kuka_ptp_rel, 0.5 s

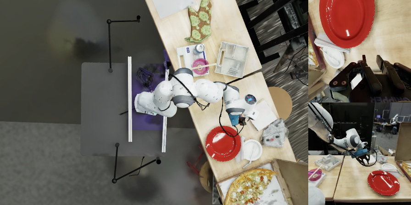R joints -111 -21 105 -127 -8 141 -10, 569 -108 98, 9 -44 -90, -20 87 -45, 35. Camera -68 25 1988, 3 -1 -100, 100 1 3

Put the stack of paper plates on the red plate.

PTP_REL {A1 -19.54, A2 -12.16, A3 10.65, A4 13.21, A5 4.94, A6 3.40, A7 -7.18}
GRIP(34.1)
